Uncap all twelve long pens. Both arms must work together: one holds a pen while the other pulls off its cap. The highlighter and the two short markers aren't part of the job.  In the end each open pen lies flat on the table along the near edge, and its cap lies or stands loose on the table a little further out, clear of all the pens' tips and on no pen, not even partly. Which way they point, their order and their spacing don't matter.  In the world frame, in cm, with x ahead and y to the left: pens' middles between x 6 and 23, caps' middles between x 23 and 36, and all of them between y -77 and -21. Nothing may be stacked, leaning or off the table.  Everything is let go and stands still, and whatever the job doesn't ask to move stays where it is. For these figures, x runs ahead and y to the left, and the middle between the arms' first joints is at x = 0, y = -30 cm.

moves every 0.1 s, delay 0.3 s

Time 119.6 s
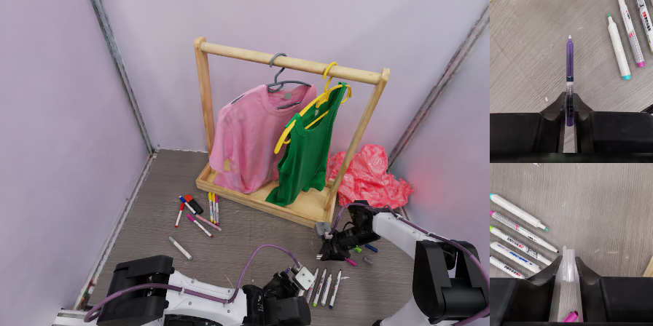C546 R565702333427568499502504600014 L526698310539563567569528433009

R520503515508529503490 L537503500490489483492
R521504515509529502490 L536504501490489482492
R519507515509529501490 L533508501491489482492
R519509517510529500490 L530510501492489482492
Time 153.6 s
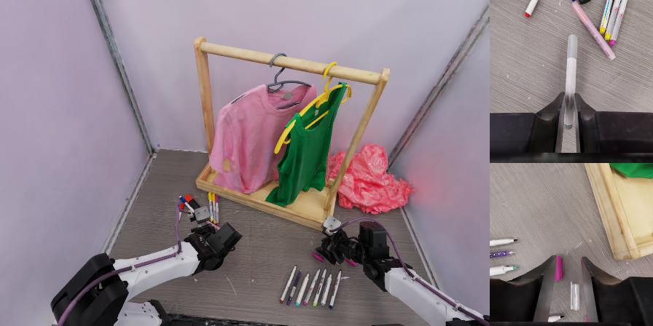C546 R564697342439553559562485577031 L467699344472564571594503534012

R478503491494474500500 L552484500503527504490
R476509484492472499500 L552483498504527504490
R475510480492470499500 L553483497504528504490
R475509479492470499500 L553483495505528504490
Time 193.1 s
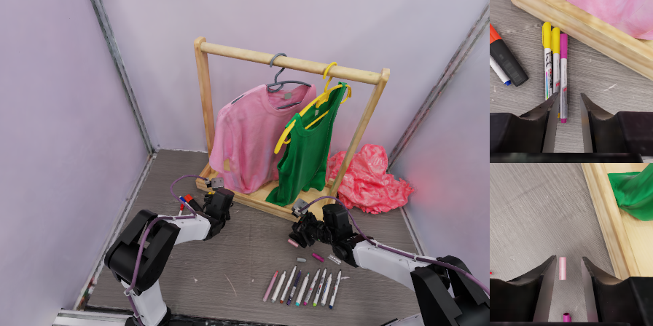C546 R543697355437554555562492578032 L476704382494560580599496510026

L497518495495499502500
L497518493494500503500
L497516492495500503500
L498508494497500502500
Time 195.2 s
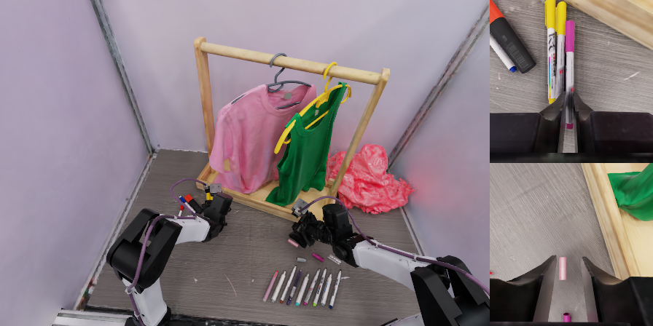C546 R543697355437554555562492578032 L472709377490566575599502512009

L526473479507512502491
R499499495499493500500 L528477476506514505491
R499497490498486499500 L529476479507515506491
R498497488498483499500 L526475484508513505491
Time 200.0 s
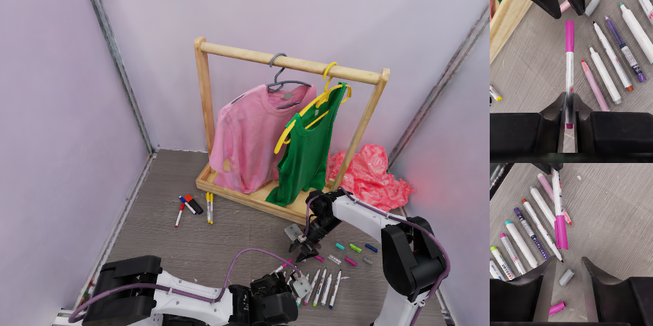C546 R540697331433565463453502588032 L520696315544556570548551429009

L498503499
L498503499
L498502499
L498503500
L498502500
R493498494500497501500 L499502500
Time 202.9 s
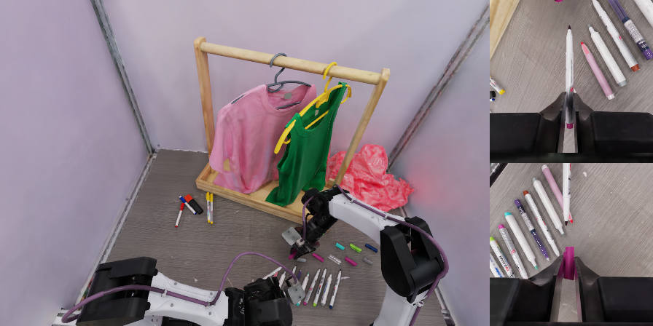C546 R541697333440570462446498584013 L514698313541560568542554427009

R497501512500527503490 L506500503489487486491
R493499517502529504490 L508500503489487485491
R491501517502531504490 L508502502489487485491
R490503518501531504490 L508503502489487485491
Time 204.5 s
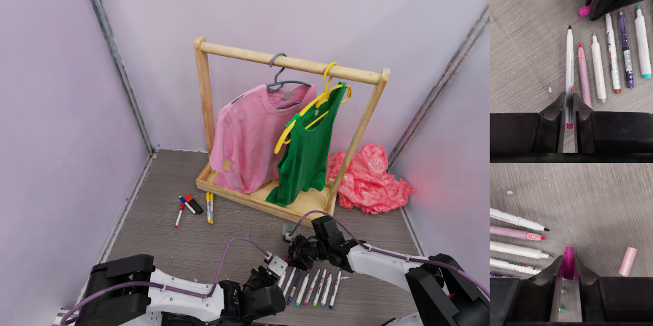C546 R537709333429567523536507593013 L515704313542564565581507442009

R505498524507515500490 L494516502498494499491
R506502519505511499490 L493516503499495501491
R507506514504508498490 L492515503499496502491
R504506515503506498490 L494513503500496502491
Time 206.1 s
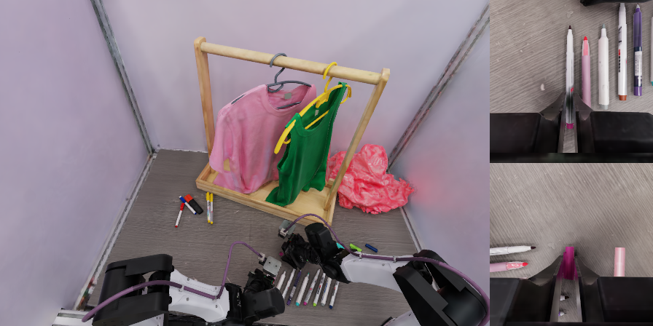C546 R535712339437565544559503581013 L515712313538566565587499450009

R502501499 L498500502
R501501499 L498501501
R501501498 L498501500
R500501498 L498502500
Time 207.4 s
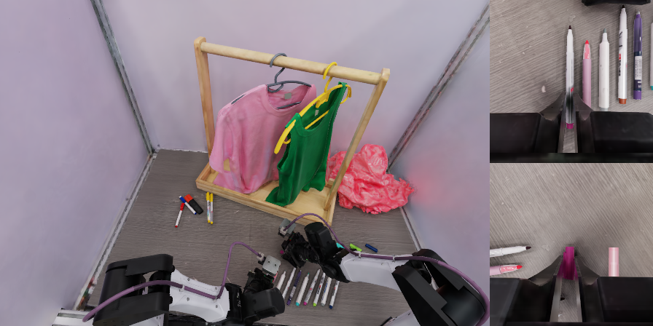C546 R535712341439565546561501579013 L515711314538564567587499452009

R501501498
R501501498
R500501498
R499492501502500502500 L503490500500501497500
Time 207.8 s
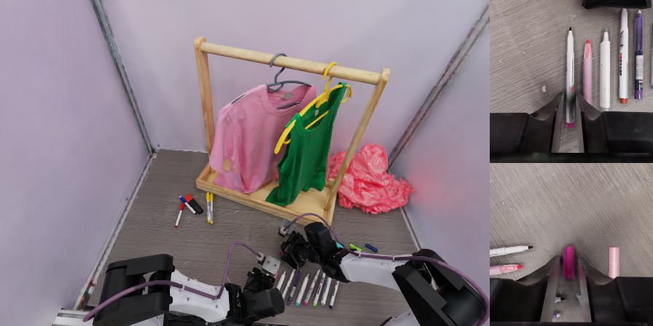C546 R535712341439565546561501580024 L515711314538564567587499452017

R498483503505500503500 L507481500500501493500
R496468506509500506500 L510467500501501488500
R494454508513500508500 L513454500502501483500
R491450512515499509509 L509455512502498486511
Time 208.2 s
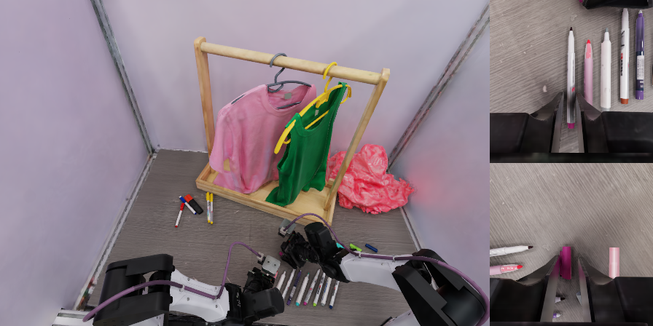C546 R535712340439565546561501579023 L515711314538564567588499452017

R491455512514499509509 L502461525501495491511
R492468510510499507507 L498473528500494496508
R493478508507499506500 L496481533500493499500
R493481507506499505500 L498480533500494498500
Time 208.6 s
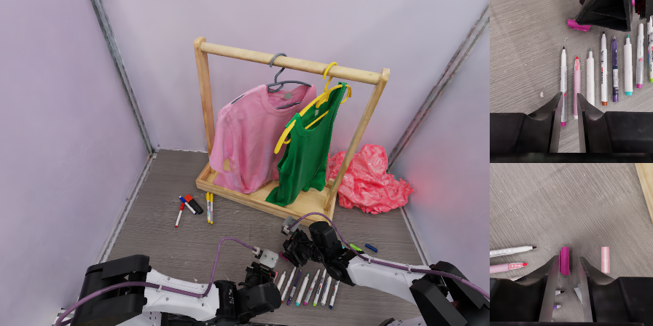C546 R536704341438560550561497579028 L517700316545557569587488453023

R493481507506499505500 L496481538500493498500
R493481507506499505500 L500483528500495498500
R493480508507499505500 L499485527500496498500
R493480508507499505500 L497488528500496498500
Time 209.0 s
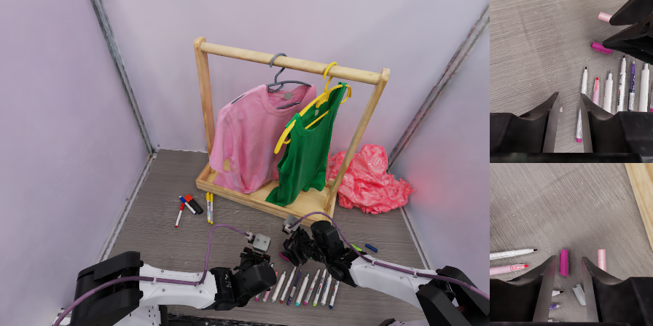C546 R535702341437559551561496579032 L512698327536558573592489463028

R493481507507499505500 L492490536500494499500
R493484507506499505500 L496489530500495498500
R494489505504499504500 L499489529501496498500
R496494503502499502500 L499488530501497497500
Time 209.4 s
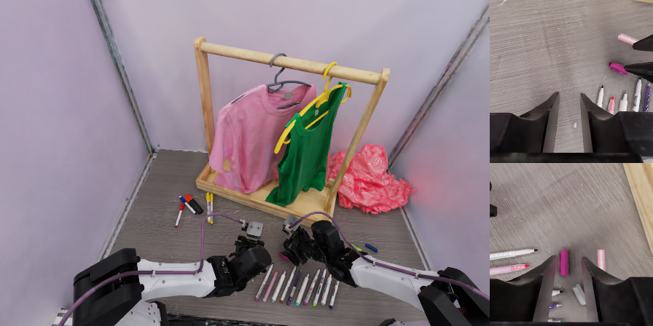C546 R535701342437557552561496579032 L507697337528558576595490472028

R497498501 L494489538502495497500
L497487532502496496500
L498487531503496496500
L498486532503497496500
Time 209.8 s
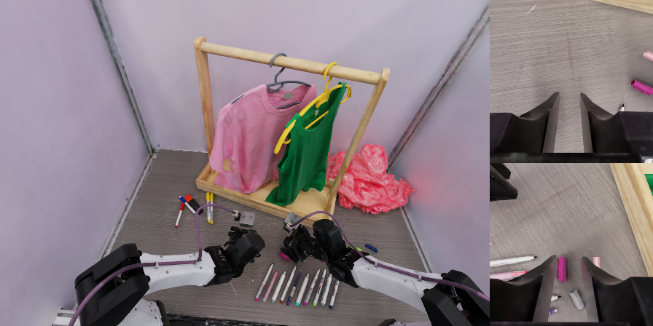C546 R534697343435553555561494579032 L500699345519560578598493481028

L493487539503495496500
L496487533503496495500
L495487532503496495500
L495487533503497496500
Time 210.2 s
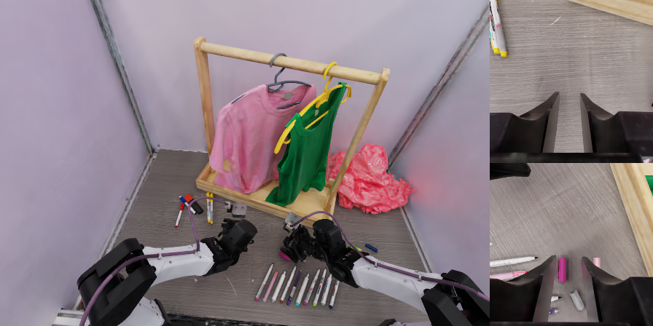C546 R534697343434552554561494579032 L494700354512560579599495489028

L489488539503495496500
L493488534504497496500
L492489532504497496500
L492489532504498496500
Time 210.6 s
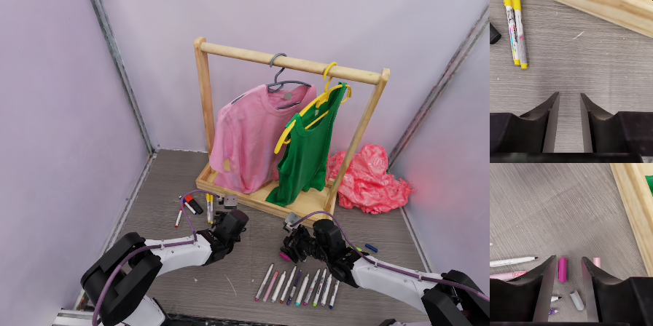C546 R534697343434552554561494579032 L486701362504561579600496498028

R501502499 L489490536504497496500
R501502499 L491489534504497496500
R501502499 L496490531505499497500
R501502499 L502490527505501497500
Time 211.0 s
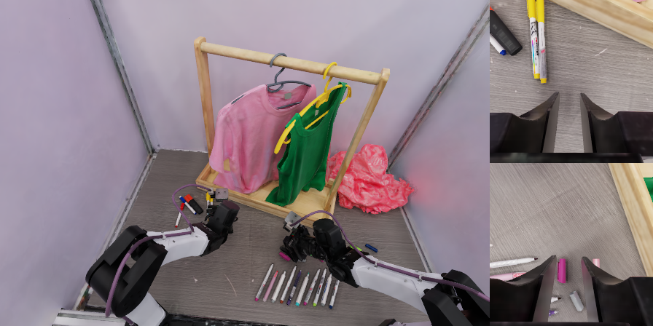C546 R534697344434552555561494579032 L478703369497562579600498505028

R501502499 L503491527504501497500
R501502499 L503491526504501496500
R500502499 L504489525505501496500
L506488522505501496500
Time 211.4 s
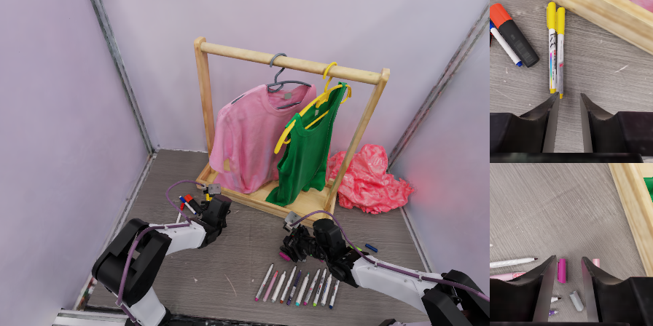C546 R534697344434552555561494579032 L472705374492562578599499510028

L507488521505501496500
L507488521505501496500
L507488522505501496500
L507488521505502496500
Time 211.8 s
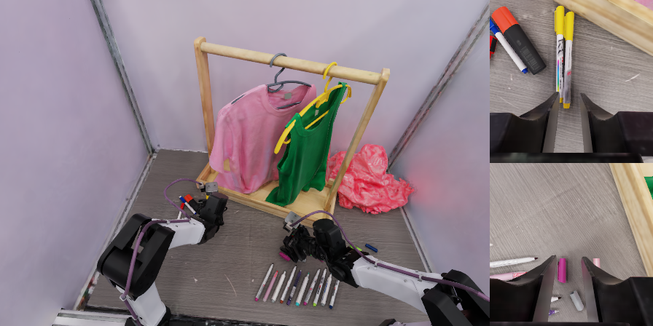C546 R534697343434552554561494579032 L469707377490563577599500512028

L509486519505502496500
L510485517505502496500
L512484516505502496500
L512484516505503496500
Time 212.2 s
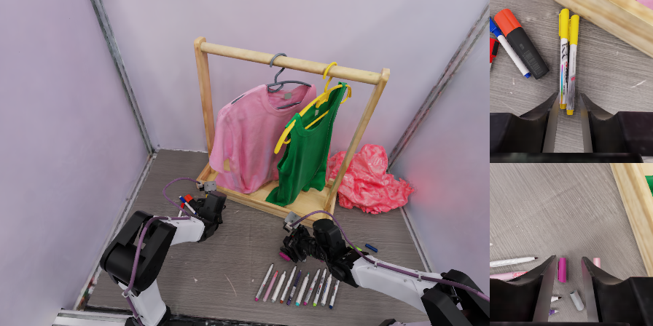C546 R534697343435553554561494579032 L468708379489563577599501514028

L512485515505503496500
L512486514505503496500
L510487513505502497500
L507491509503501498500
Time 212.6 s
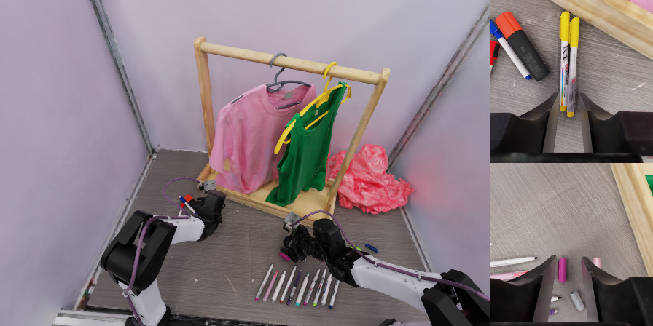C546 R534697343435553554561494579032 L468708380489563577599500514028

L504496504
hold
L500502498
L500502498
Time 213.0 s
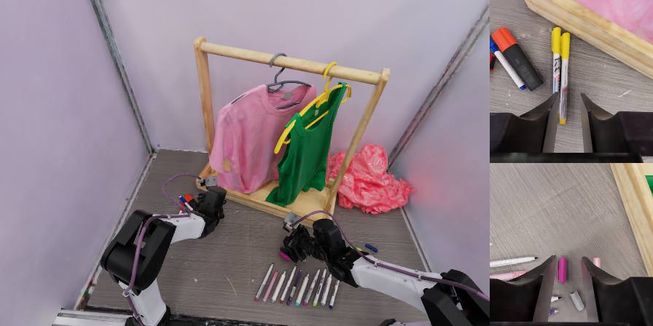C546 R534697343435553554561494579032 L470704384492560580599497512028

L500502498
L500502498
L499502498
L498502498
L498501499
L499501498
L499501498
L498501503500501500500
L496501508
L496501511500502500500
L497500513500503500500
L499496515501503500500
L501493515502503500500
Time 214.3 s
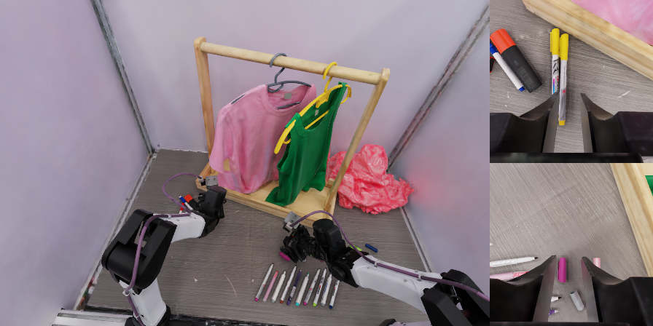C546 R534697343435553554561494579032 L470705384493561579599497512028

L501493515502503500500
L500495513502503500500
L499496510
L500496508
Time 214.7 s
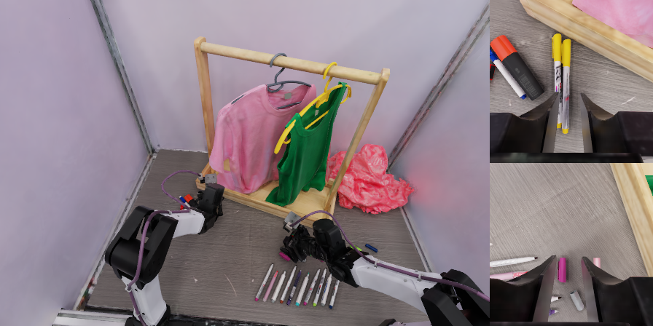C546 R534697343435553554561494579032 L469706387493561579599498510028

L502495507
L502494507
L502494507
L502494507502501498500
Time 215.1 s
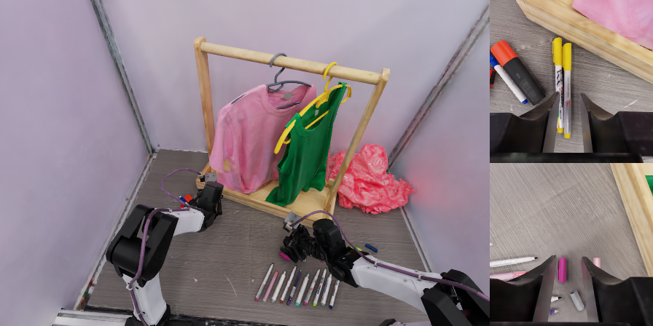C546 R534697343435553554561494579032 L468706388494562578600499509028

L502494506
L501495505
L501498502
hold
hold
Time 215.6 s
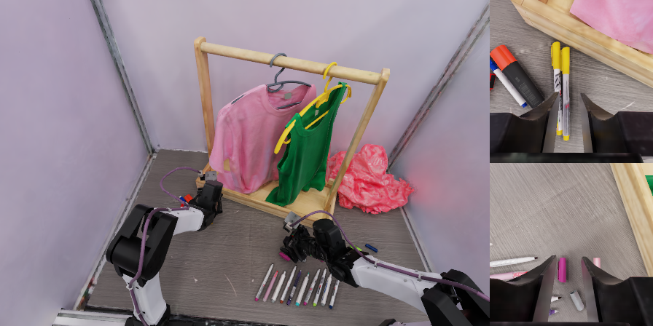C546 R534697343435553554561494579032 L469705389495561579600497508028

hold
hold
L496510498498499501488
L494519497496498502488
L493525495494498503491
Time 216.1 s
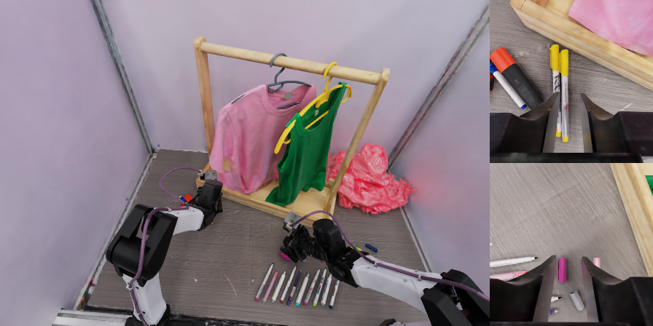C546 R534697343435553554561494579032 L469704390496560580600497507028

L494527493493499503500
L496519494495499503500
L498513495496500502500
L498508496
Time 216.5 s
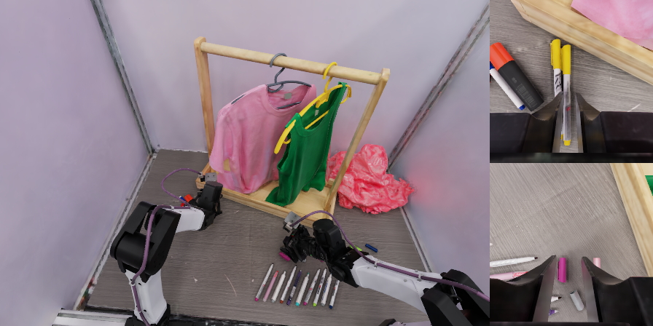C546 R534697343435553554561494579032 L468709389495563577600498508016

L498508495497500502500
L498508495497500502500
L498508494497500502500
L498508494497500502500
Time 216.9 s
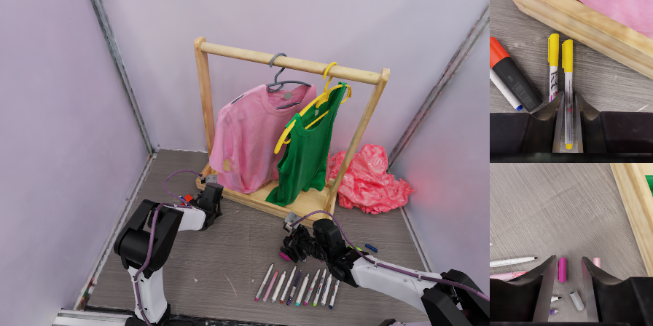C546 R534697343435553554561494579032 L468712389494564576600499508016

L498508494497499502500
L498508494497499502484
L497508494497499501484
L496507494497499502491
L496507494497499502491
L497507493497500502491
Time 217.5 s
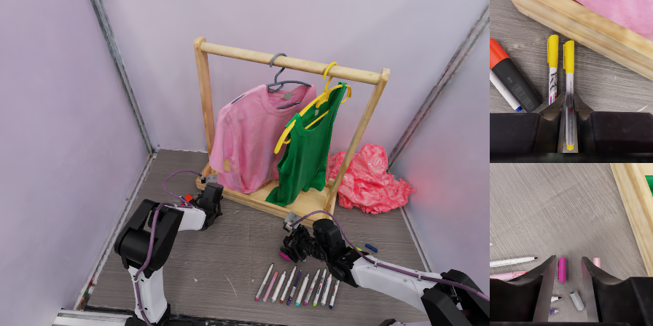C546 R534697343435553554561494579032 L468712390494564577600499508009

L496492493501499500491
L495477492504499499491
L496471491505499498491
L496457488509500497491
L498444491514500494491
L500446495515500494491
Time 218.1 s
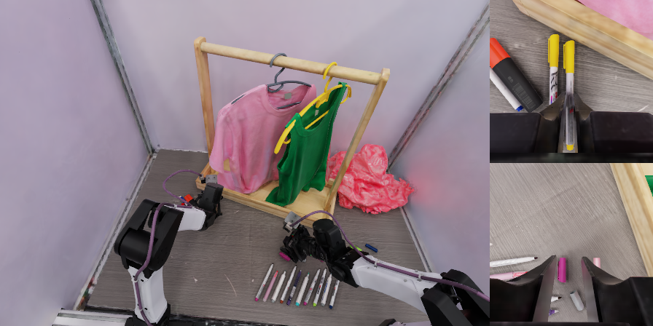C546 R534697343435553554561494579032 L468711389494565576600500508009

L511455489512504497491
L523468481507509501491
L528480474504511504492
L533483471503514506492
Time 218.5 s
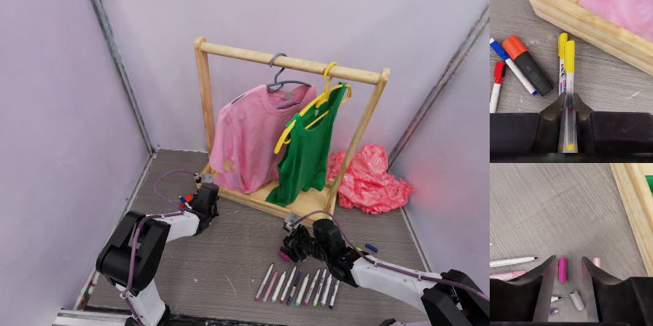C546 R534697343435553554561494579032 L466702385495560580600497508009

L533482473504514507492
L532481476504514507492
R502499498499494500500 L533482475505515507492
R503497496498488499500 L533483475505515507492
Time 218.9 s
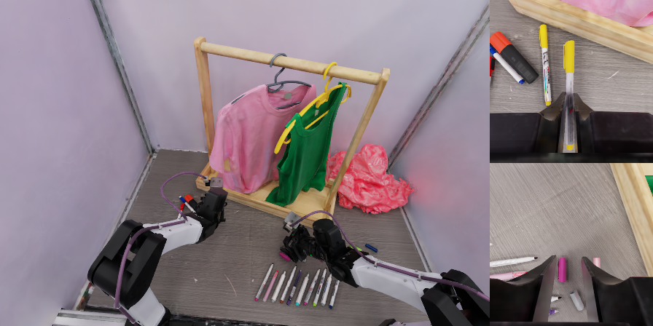C546 R534697343435553554561494579032 L475699377501561580600502497009

R503497494498484499500 L531482477505514506492
R502498491497480498500 L532483475505514506492
R501502485496476498500 L532483474506514505492
R501504482495476498500 L531481477507513504492
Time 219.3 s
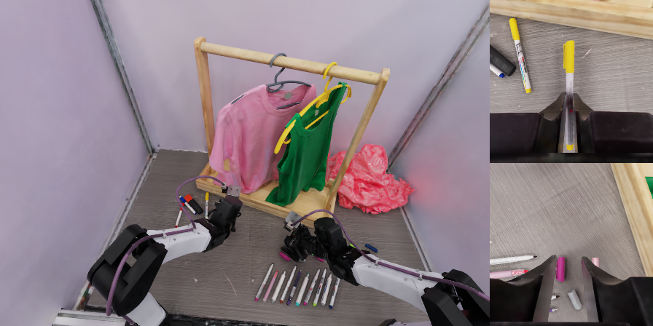C546 R535697344433553552558494581032 L486699369509562578597511480009

R501505480495475498500 L532480476507514504492
R501505479495475498500 L531480475508514504492
R500505479495476498500 L529480477507514504492
R502505478495475498500 L531479475508514503492
